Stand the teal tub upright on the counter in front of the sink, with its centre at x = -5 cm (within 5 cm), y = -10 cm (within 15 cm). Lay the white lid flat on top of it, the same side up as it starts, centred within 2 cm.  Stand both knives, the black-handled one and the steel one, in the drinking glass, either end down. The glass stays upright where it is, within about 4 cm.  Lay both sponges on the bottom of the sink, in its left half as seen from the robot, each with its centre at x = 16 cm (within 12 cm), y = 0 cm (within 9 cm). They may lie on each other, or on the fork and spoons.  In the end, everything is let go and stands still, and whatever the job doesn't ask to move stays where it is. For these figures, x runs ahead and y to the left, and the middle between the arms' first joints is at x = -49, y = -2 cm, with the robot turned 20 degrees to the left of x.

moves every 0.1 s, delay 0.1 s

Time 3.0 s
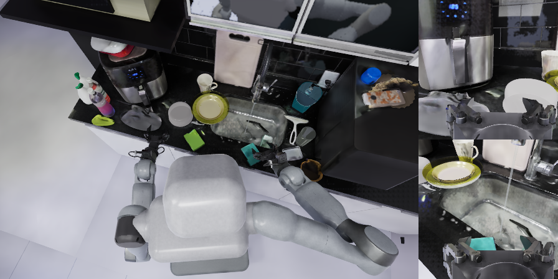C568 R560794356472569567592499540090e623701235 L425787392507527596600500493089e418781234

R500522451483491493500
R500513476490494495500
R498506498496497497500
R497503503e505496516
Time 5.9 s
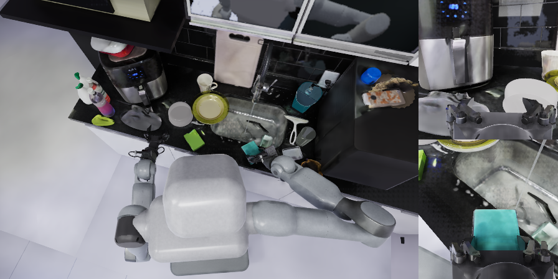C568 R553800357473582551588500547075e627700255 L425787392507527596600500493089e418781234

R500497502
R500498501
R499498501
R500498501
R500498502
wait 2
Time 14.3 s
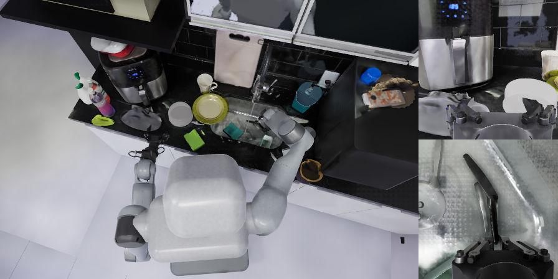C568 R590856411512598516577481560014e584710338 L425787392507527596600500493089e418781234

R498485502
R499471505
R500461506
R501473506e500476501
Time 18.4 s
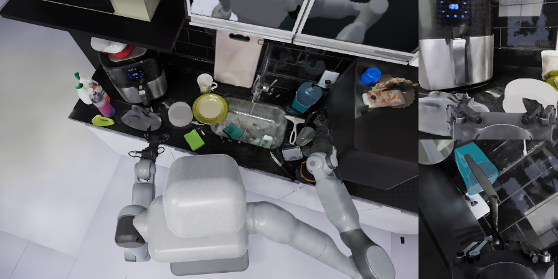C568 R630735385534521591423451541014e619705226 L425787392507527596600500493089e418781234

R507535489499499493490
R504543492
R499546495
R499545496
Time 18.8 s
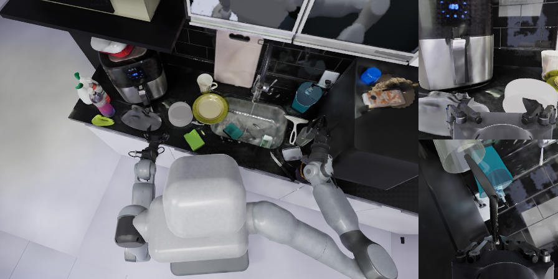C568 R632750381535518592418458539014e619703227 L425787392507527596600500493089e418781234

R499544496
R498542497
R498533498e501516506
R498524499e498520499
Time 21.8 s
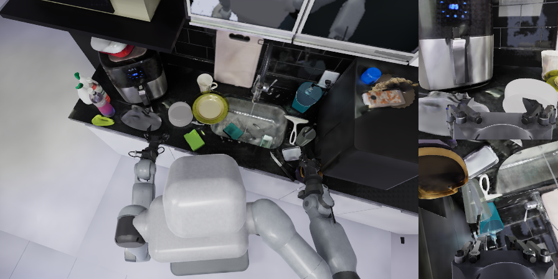C568 R610761343513547587406479525035e595680198 L425787392507527596600500493089e418781234

R483499479477481489500
R483503484477480488500
R483508490477478488500
R484511494478477489500
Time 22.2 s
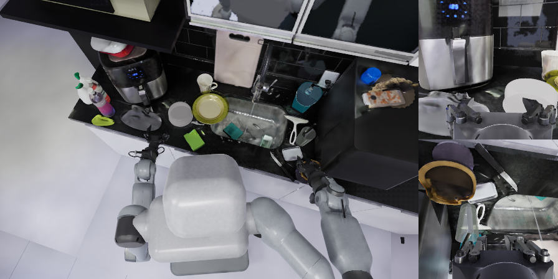C568 R602763335499573568400498501035e593663205 L425787392507527596600500493089e418781234

R485517498479476489500
R485522501479476489500
R484530504479476490500e534479573
R484535507480476491500e532484582
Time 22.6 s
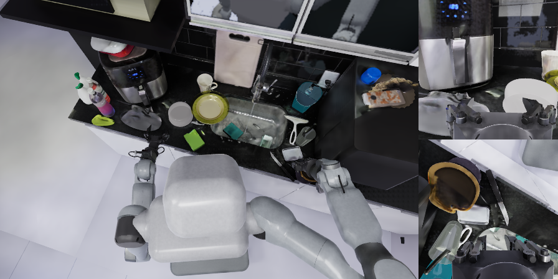C568 R597771335493591542406508467035e604656224 L425787392507527596600500493089e418781234

R489544502482480492500
R491547504487483494500
R493538501492490498500e515506549
R494528500496496500500e505498537
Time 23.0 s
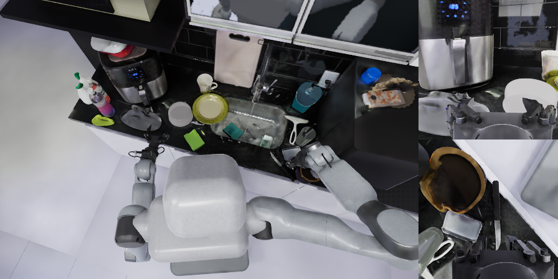C568 R594785336495597524416508446035e614655246 L425787392507527596600500493089e418781234

R501516497497499499500
R499506498
hold
hold
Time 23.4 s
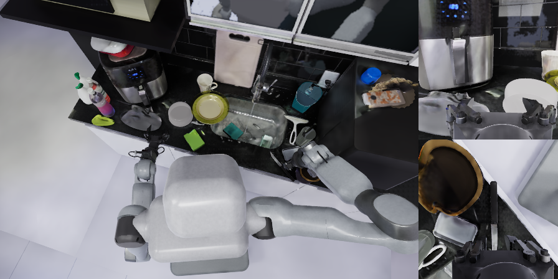C568 R594791336494598520417507444035e616656255 L425787392507527596600500493089e418781234

hold
R503518497501501498500
R506535494501501496500
R502546489
R500546492499500499500e511522526
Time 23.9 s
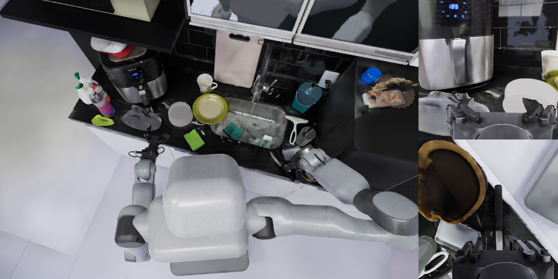C568 R596801335499597522417511445035e618660258 L425787392507527596600500493089e418781234

R502534494e507514522
R499521493
R501509498
R500505500
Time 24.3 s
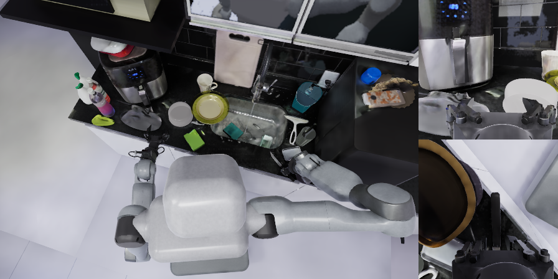C568 R597810334499598522417512446035e620664264 L425787392507527596600500493089e418781234

R500503500
R500502499
R501501499500500500465e498496505
R501501499500500500465e498496505
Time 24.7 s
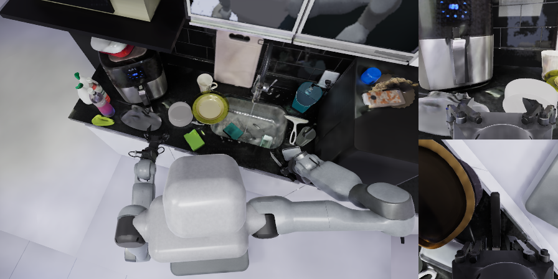C568 R597811334499598522417511446029e621665264 L425787392507527596600500493089e418781234

R502500499500500500477
R501500500500500500486
R501500500500500500486
R500500500500500500486
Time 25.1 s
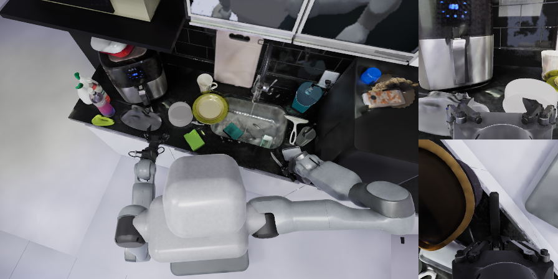C568 R597811334499598522417511446014e620664265 L425787392507527596600500493089e418781234

R498493501
R496485502
R493472505
R492463507
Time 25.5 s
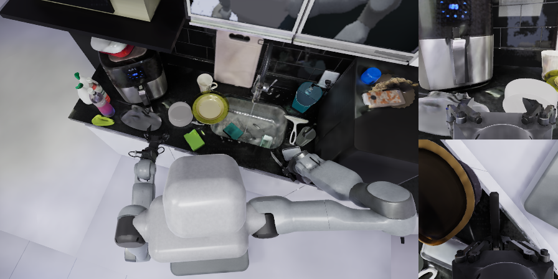C568 R595806333499598521417510446014e619661264 L425787392507527596600500493089e418781234

R495475507e489479497
R499490504e494489503
hold
hold
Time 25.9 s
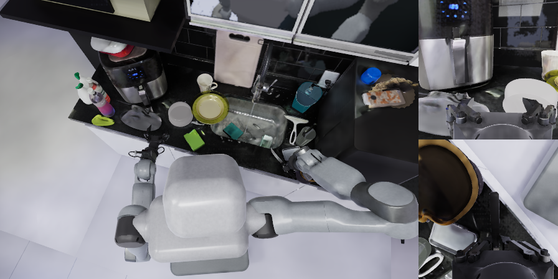C568 R594800335499598522417511446014e616655262 L425787392507527596600500493089e418781234

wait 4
R496489503500502502490
R493477504501505504490
R492465509503512511490
R490460511503518517490e482475478
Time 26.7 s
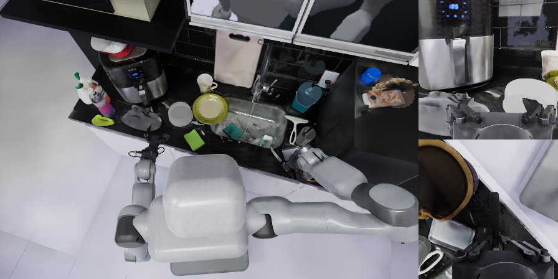C568 R589792336491597523412503453014e613651259 L425787392507527596600500493089e418781234

R498462513503523519490e483479479
R501467511503524520490
R503471510503525521490
R502473510503525522490
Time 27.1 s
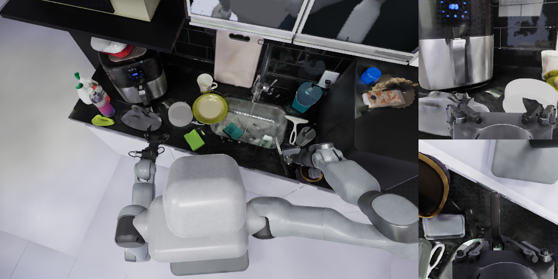C568 R586778341471590533405475485014e608646251 L425787392507527596600500493089e418781234

R504476511503524522490
R505478510503524523490
R506480510502525523490
R506482509502525523490
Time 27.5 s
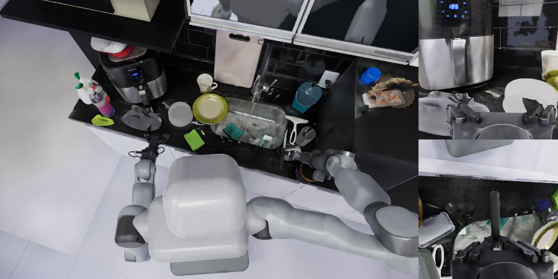C568 R586769345458577548416447511014e607646245 L425787392507527596600500493089e418781234

R506483509502524524490
R508484509501524524490
R509485509501523524490
R508486509501523525490
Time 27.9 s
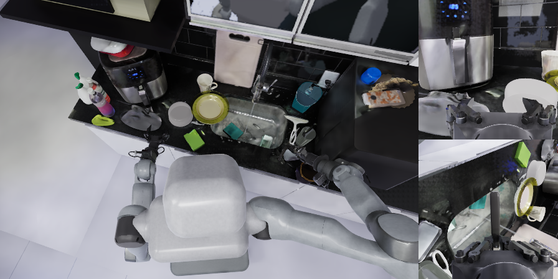C568 R589761350454560566448422534014e608648241 L425787392507527596600500493089e418781234

R509488509500523525490
R508489509500522525490
R508489510501522525490
R509489510501522526490
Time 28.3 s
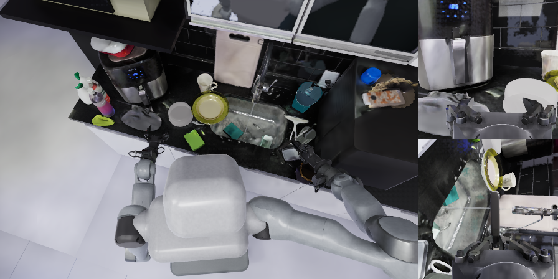C568 R594754356463540584498410543014e609650240 L425787392507527596600500493089e418781234

R509490510501522526490
R511491510501522525490
R511492510501521525490
R512492511501521526490
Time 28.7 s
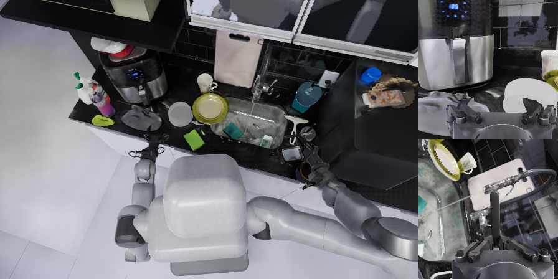C568 R600750360478529593539415535014e610651240 L425787392507527596600500493089e418781234

R513492512501520526490
R512493512501520525490e504513489
R514492514501520524490e505516486
R514490514502520525490
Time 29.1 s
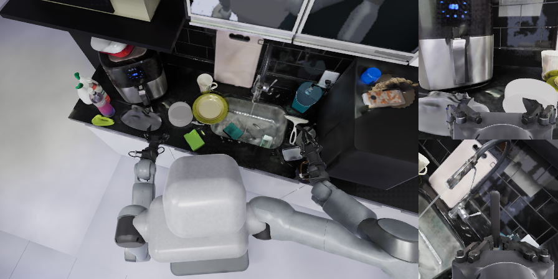C568 R608747364500523597575436515014e611654239 L425787392507527596600500493089e418781234

R516491515502519524490
R515492515502519523490
R517493516503519523490e509522492
R518493517503519524490e510526493
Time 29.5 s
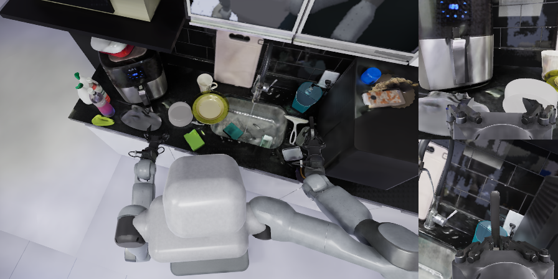C568 R618746369524526593594470484014e614661236 L425787392507527596600500493089e418781234

R521494519503519523490
R522494520503519522490
R517504516503514516490
R510510513503508510490
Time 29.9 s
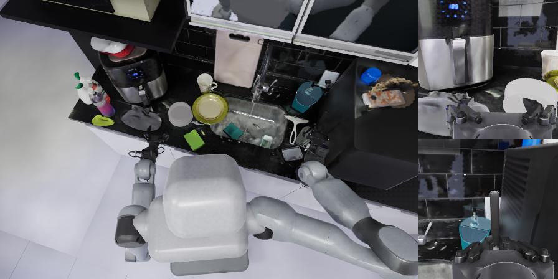C568 R627746374539533586592497460014e617669236 L425787392507527596600500493089e418781234

R505528506501503505490
R503537502
R501547499
R501548499
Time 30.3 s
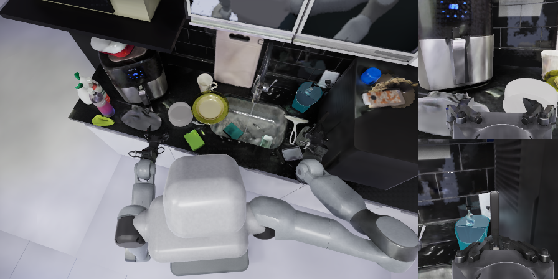C568 R629755377541533585590503456014e622675243 L425787392507527596600500493089e418781234

R500547499
R500545499e508523520
R499536499e506521514
R499525500
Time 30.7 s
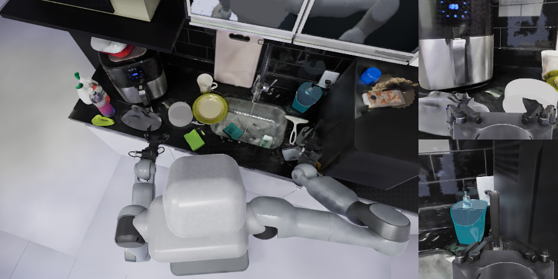C568 R630774376541534585590503456014e625682252 L425787392507527596600500493089e418781234

R499512501
R500505501
hold
hold
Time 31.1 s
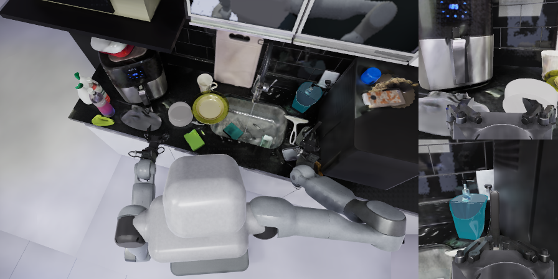C568 R630776376540534585590503456014e626685254 L425787392507527596600500493089e418781234

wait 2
R499501500500500501522
R499501500500500501522
R500500500500500500518
R500500499500500500505
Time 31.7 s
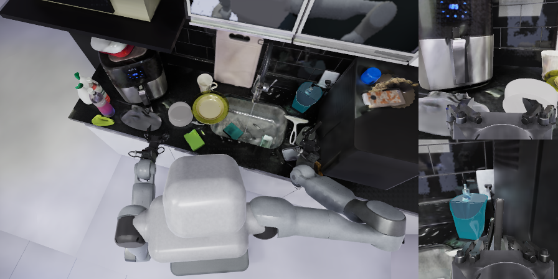C568 R630776376540534585590504456033e626685254 L425787392507527596600500493089e418781234

hold
hold
hold
R497491494
R495482487
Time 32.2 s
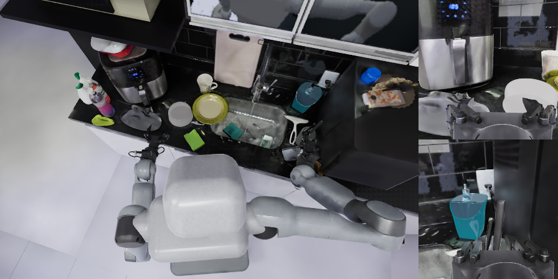C568 R629776375540534585590504456035e625684252 L425787392507527596600500493089e418781234

R490479486
R486481487
R470496493498501500500
R459510498495502501500e506521515
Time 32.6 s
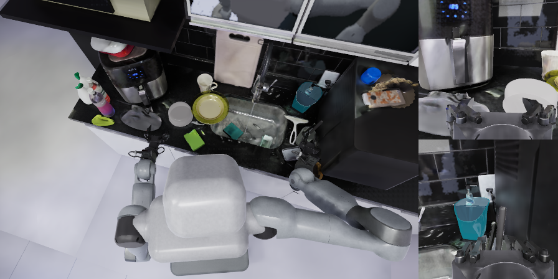C568 R625770370542535584589503455035e624682249 L425787392507527596600500493089e418781234

R445524505491502505500e509533529
R444528509487503506500
R443531513484502507495
R444531516484501507495
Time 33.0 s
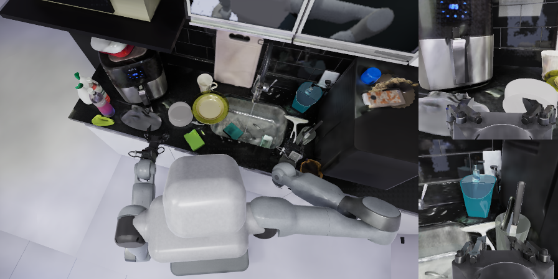C568 R606783370545554571585498448034e627694263 L425787392507527596600500493089e418781234

R449532517483501507494
R452534517481500507500
R457534518480499507500
R460535519480499508500
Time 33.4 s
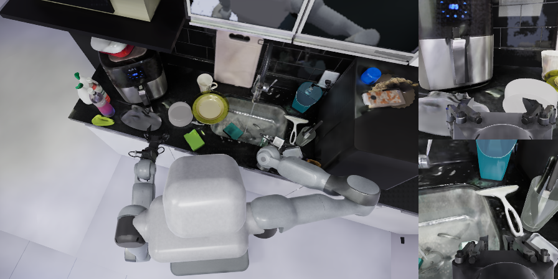C568 R589799373540577550585490448028e624706284 L425787392507527596600500493089e418781234

R464537519480498507500
R467538518480497507500
R472541517479496507500
R476541519480496507500e473510545
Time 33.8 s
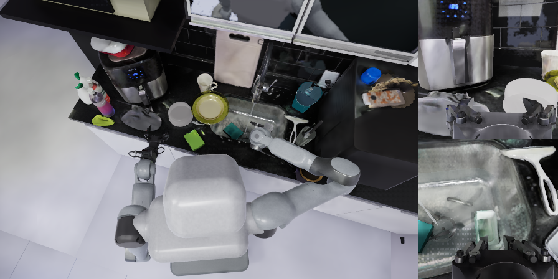C568 R577813376530591528588485454028e618713300 L425787392507527596600500493089e418781234

R483538518484496506500e474507539
R490535517488496504500
R497526511493498502500
R500519507496500501500
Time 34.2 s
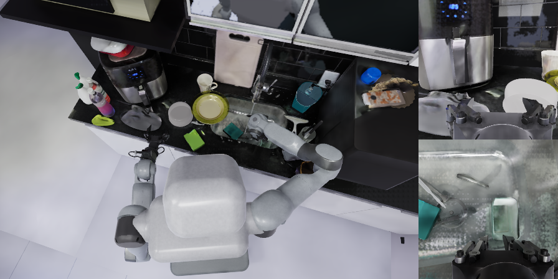C568 R572829383521597508591483463028e609717314 L425787392507527596600500493089e418781234

R500510502
R500504501
R499501500
R499501500
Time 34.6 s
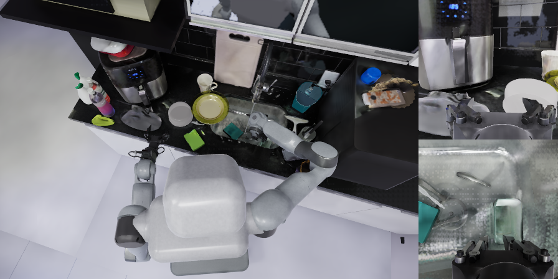C568 R572832384521598506591483463028e607719316 L425787392507527596600500493089e418781234

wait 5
R505513504
R509527509501500500500
R513534509
R512534509
R509524507
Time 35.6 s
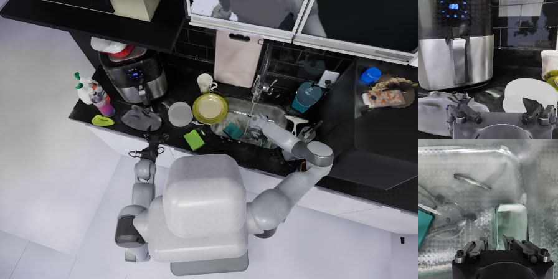C568 R576843388520598507591484463028e604722318 L425787392507527596600500493089e418781234

R506515504
R502508503
R502505502
R501502500500500500472e499495504
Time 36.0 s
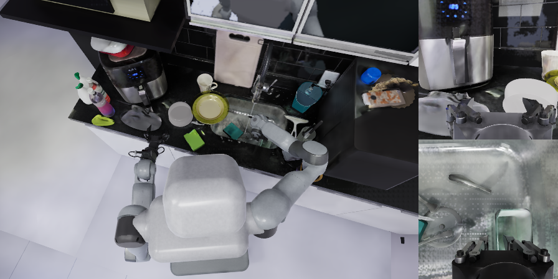C568 R577848389520598507591484463028e602724319 L425787392507527596600500493089e418781234

R501501500500500500471e499495503
R501498502501500499483
R500498502
hold
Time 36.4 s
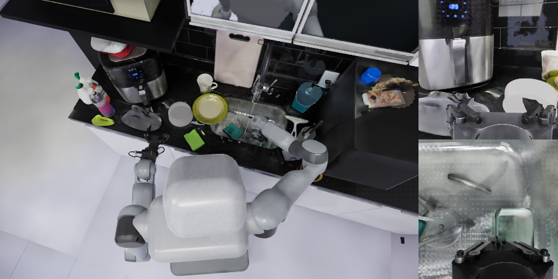C568 R577848389521598507591483462003e602724320 L425787392507527596600500493089e418781234

hold
R500491501
R499484501
R498473502
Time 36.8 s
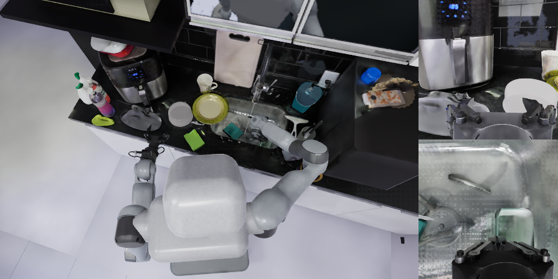C568 R577845389521597507591483463003e603722320 L425787392507527596600500493089e418781234

R497465503
R498476504
R499491504
hold
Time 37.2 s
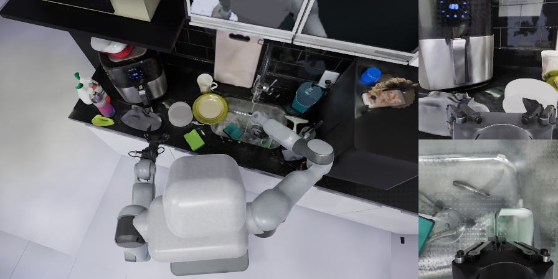C568 R576837390521597507591483463003e605719318 L425787392507527596600500493089e418781234

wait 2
R499488500
R498476501
R496456507502496498498
R496443509503493496498
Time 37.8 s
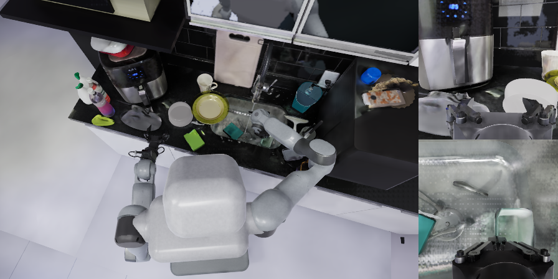C568 R577828389523597507592481465003e606715318 L425787392507527596600500493089e418781234

R491440509504490495498
R491442507505487494498e506470499
R486452498504486496498e507470497
R485459489502487498498
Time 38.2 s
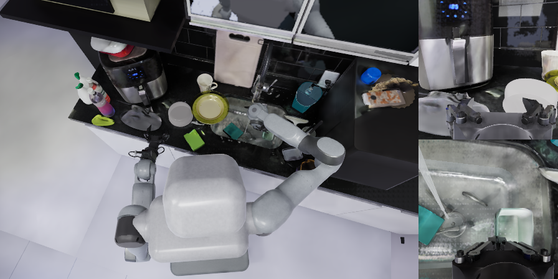C568 R573806391528595516595476479003e609707316 L425787392507527596600500493089e418781234

R479470477499490502498
R474476468496493506498
R471483459496496507498e509481487
R470488456497498507498e508480488
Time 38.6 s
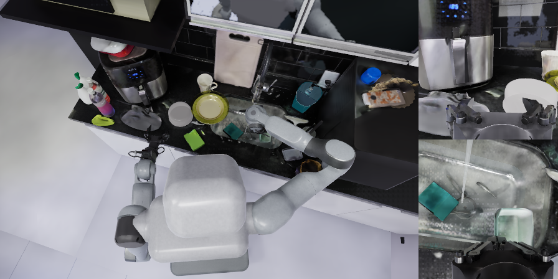C568 R564798380521597515597480490003e612702312 L425787392507527596600500493089e418781234

R470495451498498503498
R470499451
R476506459
R483510471e497494504
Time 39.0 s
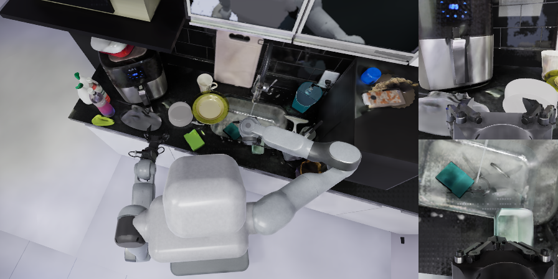C568 R550796360517598514598484491003e614697310 L425787392507527596600500493089e418781234

R493511486e496493505
R498510496
R500510500
R500511500
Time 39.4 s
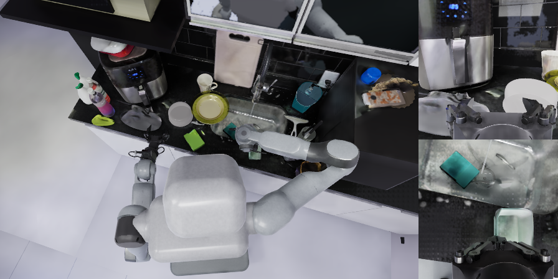C568 R549800357517598514598484492003e613696312 L425787392507527596600500493089e418781234

R500507499499500500524
R500503499500500500524e499495501
R499501499500500500519e499495501
R500499500500500500505
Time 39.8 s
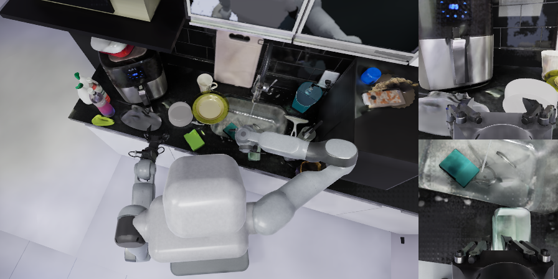C568 R549802357517598513598484492023e613696312 L425787392507527596600500493089e418781234

hold
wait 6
R499489499
R498477498
R502473500504502502500
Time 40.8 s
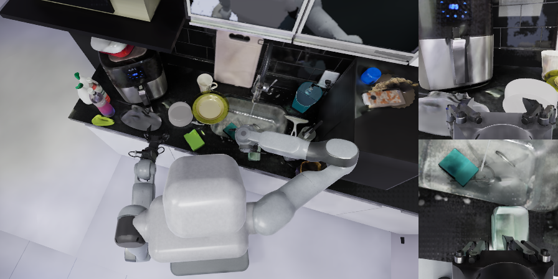C568 R549798356517598512598484492026e614695310 L425787392507527596600500493089e418781234

R508476501507505503500
R526487499512514504511e524499456
R538496500517520506511e529507438
R547504494516524506525
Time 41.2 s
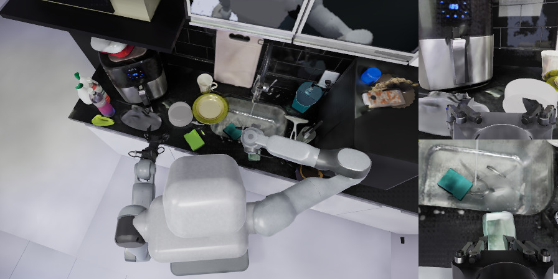C568 R555792358515596525597491477032e619694299 L425787392507527596600500493089e418781234

R548507492514526506519
R547510492511528505530
R547511492509530504520
R544511493505531502526
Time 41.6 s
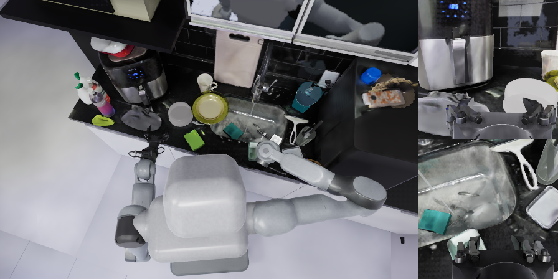C568 R575794357522590538578508438069e626699277 L425787392507527596600500493089e418781234

R543512494502531502517
R540511497498530502514
R539512497495531502506
R533509503494528501500
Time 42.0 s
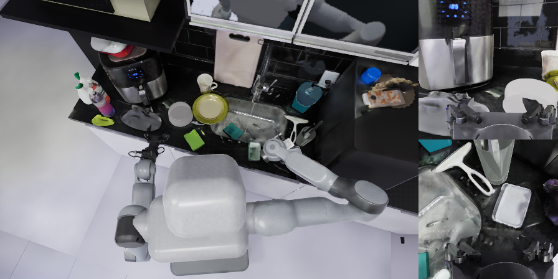C568 R592799353534591523541508409088e626700276 L425787392507527596600500493089e418781234

R529509504492526500500
R521507505495517500500
R514507506497508500500
R507505501498503500500
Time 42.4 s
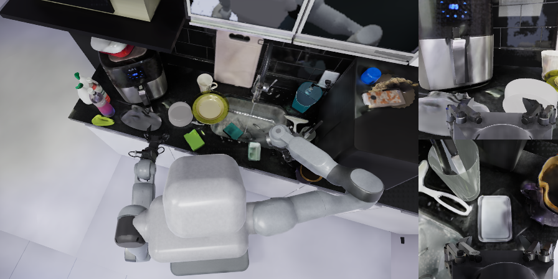C568 R601802354537593507517501401088e625698283 L425787392507527596600500493089e418781234

R502502502
hold
hold
hold
